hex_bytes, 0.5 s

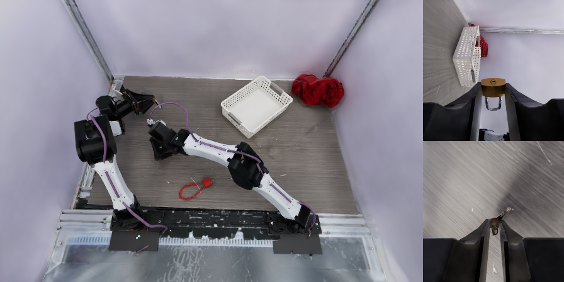R -226 894 405, -57 78 25, 75 39 53, 14. L -257 777 626, 73 1 68, -1 -100 3, 30. Camera 933, 1 88 48, 100 -1 0

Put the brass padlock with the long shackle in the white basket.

7FF801803800800800FFF800800800800800800FFF
